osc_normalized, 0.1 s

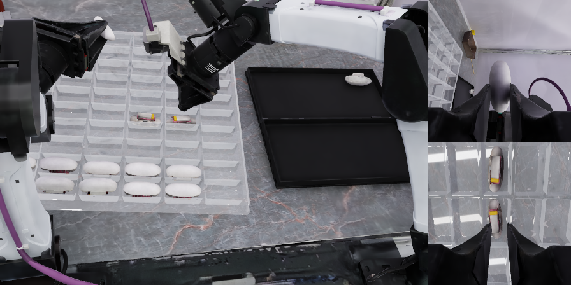R 347 77 72, 5 59 -81, 100 -5 2, 20. L 401 229 181, 92 -40 -2, 2 1 100, 22. Camera -266 190 713, 61 -20 -77, -12 -98 16

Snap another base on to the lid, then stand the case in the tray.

[-0.018, -0.002, -0.013, -0.003, 0.005, 0.036, 0.57, 0.000, 0.000, 0.000, 0.000, 0.000, 0.000, 1.00]
